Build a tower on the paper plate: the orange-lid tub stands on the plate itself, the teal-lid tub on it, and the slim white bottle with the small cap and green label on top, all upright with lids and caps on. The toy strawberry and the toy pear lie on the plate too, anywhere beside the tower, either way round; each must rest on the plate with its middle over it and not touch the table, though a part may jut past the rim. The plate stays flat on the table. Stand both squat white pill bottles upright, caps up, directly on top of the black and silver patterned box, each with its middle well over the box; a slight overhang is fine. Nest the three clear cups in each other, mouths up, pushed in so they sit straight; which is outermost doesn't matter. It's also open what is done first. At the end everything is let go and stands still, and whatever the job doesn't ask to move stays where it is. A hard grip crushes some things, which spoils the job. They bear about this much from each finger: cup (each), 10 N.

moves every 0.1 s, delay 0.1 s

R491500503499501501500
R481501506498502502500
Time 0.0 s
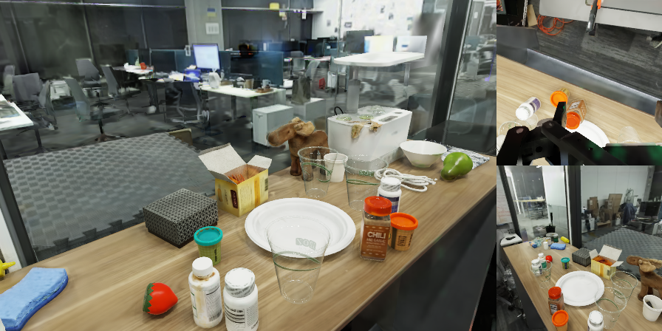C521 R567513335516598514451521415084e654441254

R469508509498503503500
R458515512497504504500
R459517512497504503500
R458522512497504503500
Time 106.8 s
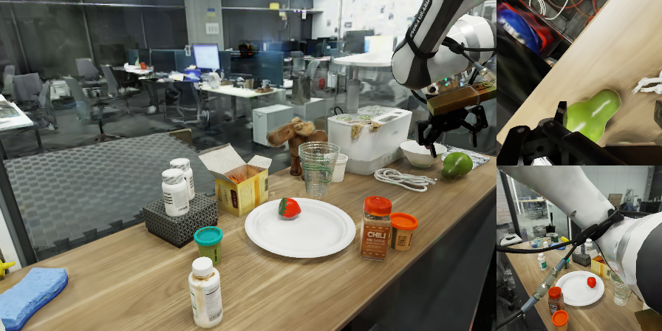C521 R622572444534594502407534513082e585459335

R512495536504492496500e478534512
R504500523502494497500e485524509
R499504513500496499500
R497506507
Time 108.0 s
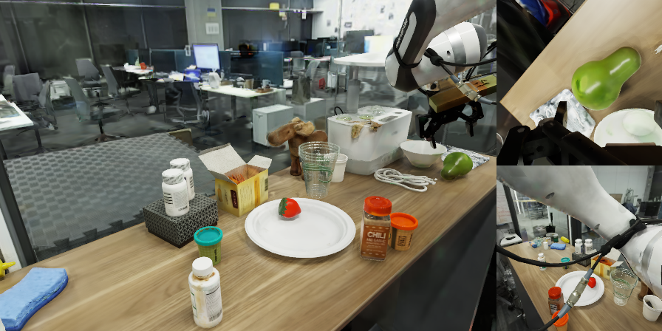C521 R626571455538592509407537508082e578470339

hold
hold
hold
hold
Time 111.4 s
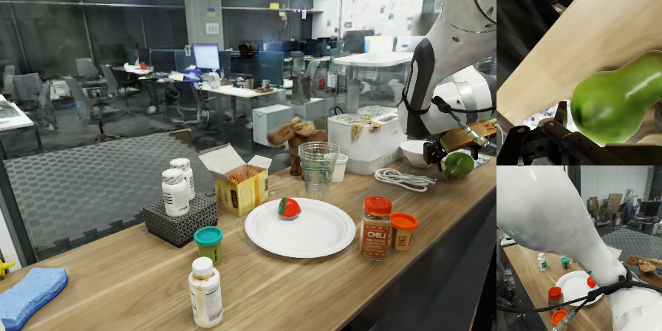C521 R635588458541587526409540509082e577477343

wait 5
R500499499500500500460
R500499499500500500460
R499499499500500500460
R499499499500500500460
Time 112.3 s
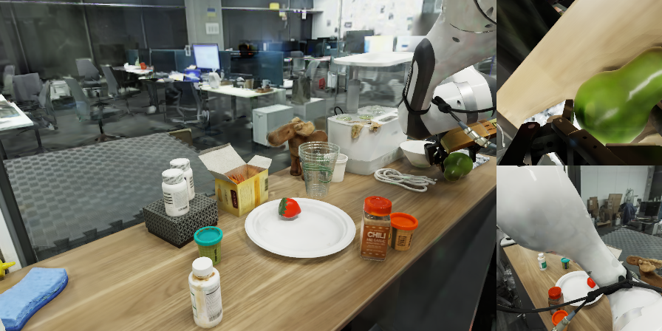C521 R635587459541587527409540509065e577477343

R499501497499501500460
R499501497499501500460
R499501497499501500460
R499501497
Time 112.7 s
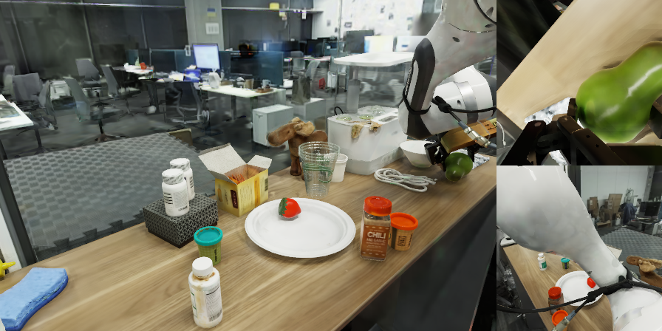C521 R635587458541587527409540509064e577477343

R499501497
R499501497
R499501497
R501497496
R502493495
R503484496
R503475497
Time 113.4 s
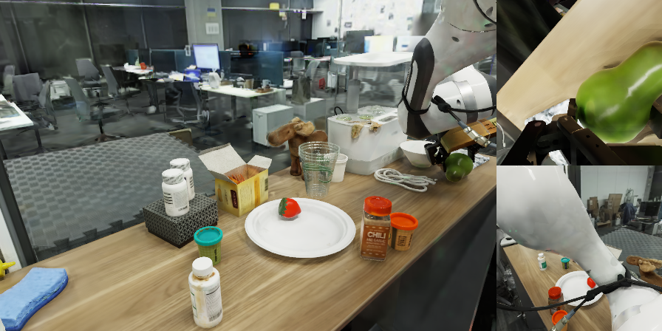C521 R635587457541587526409540509064e577477342

R496472495501499501490
R489473491
R477478483500497501490
R469482477500496500490
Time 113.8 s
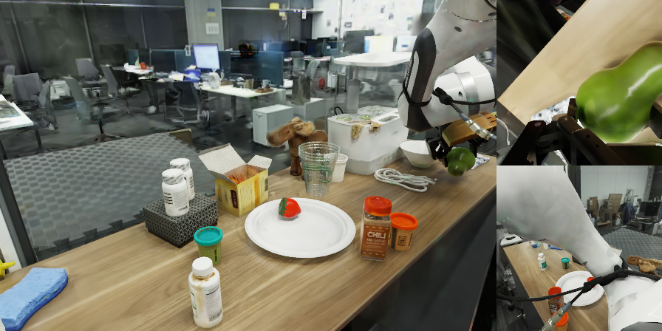C521 R632582455541588526409540509064e575473338

R470485478500496500490
R469486477501497500490
R469486477501498500490
R468485477502498499490
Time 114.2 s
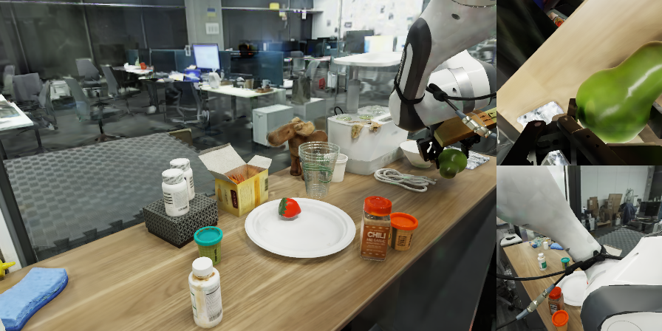C521 R621581447540588526408540505064e570469330

R465484477502498499490
R463485477502498499490
R463485477502498500490
R463486477502498500490
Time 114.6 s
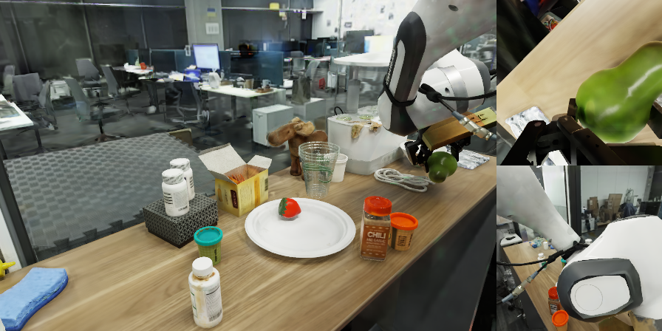C521 R609579438539588527408540503064e565467320

R463486478502498500490
R463486479
R463486480502498500490
R462486480502498500490
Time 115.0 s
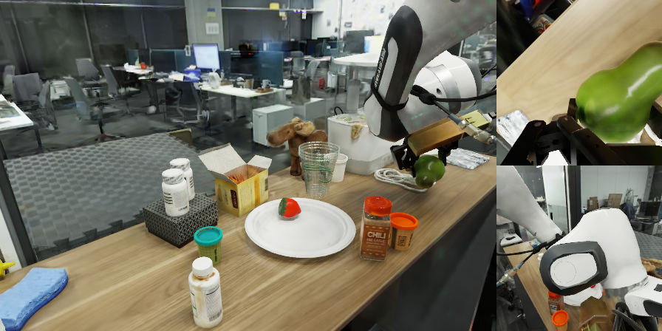C521 R599578431539588528408540501064e561465311

R462486481502497500490
R462487481502498500490
R461487481502498500490
R461487482502498500490
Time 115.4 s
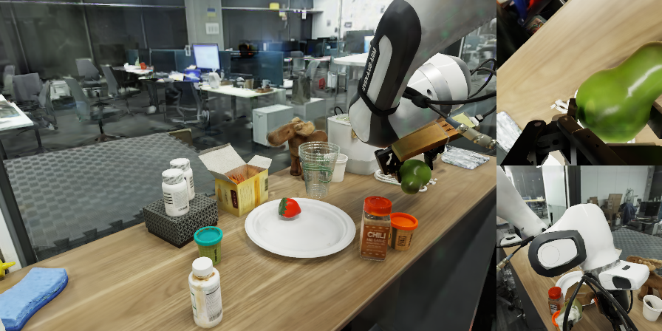C521 R587578422538588529408540499064e558464302

R461488483
R461488483502498500490
R461488484502498500490
R461488485502498500490
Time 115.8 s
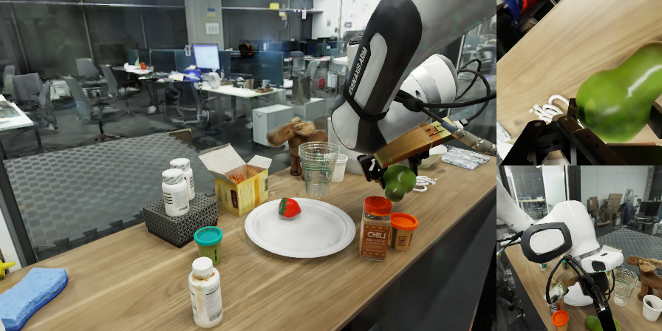C521 R574577414537588529408540497064e557463292

R460488485503498500490
R460489485503498500490
R459489486503498500490
R459490486503498499490
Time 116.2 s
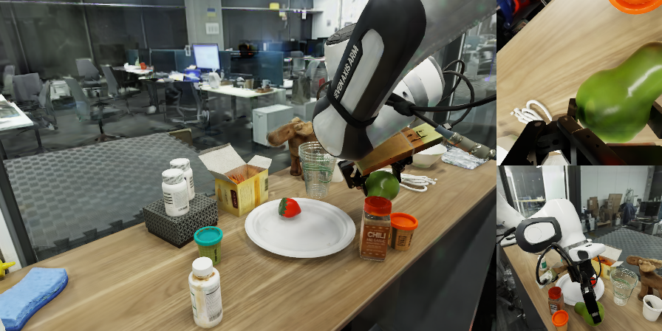C521 R560577405536589530408539494064e556463284

R459490488503498499490
R458490489503498499490
R456491491504498499490
R457491493504498498490
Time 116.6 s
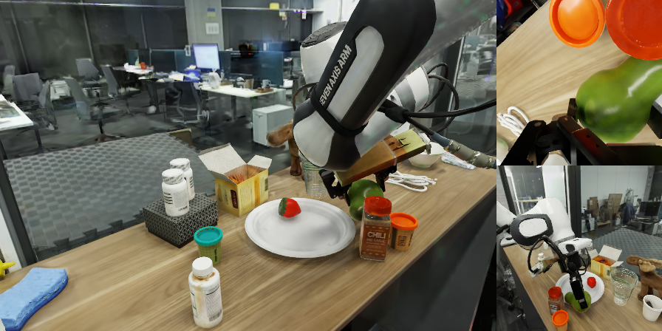C521 R549577396534589529408538492064e556463277

R467492500504498498490
R471494502505498498490
R475496505505498498490
R476497505504498498490
